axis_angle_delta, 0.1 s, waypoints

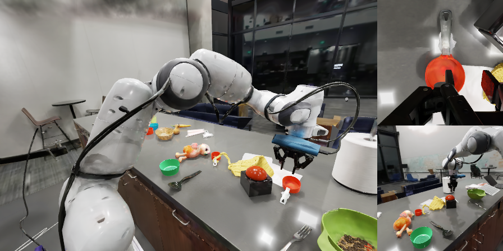R 646 -233 125, 2 7 -100, 0 100 7, 39. Camera -14 -341 543, 65 69 -33, 71 -70 -8

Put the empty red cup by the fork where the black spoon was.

position: 2.1 -2.1 -1.0; rotation: 0.11 0.98 0.16 1.5; gripper: 4.0
